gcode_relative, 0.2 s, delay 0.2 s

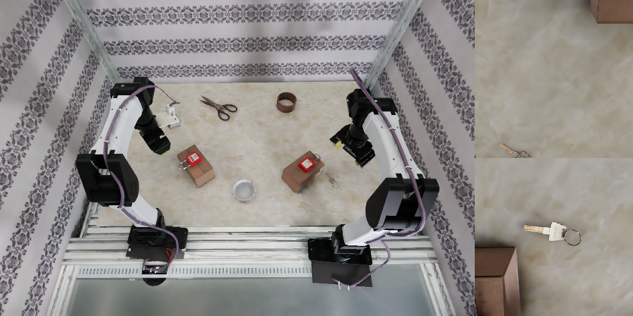R 276 -311 182, 8 -12 -99, -75 -67 2, 73. L 278 328 184, 5 2 -100, -74 -67 -5, 73. Camera -193 -7 925, 50 6 -87, 9 -100 -2

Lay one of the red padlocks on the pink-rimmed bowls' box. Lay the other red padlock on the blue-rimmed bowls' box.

T1 G91 G1 X-0.4 Y-0.2 Z1.2 A0.0 B0.0 C0.0 S73.9
T2 G91 G1 X-0.3 Y0.5 Z0.2 A0.0 B0.0 C0.0 S73.9
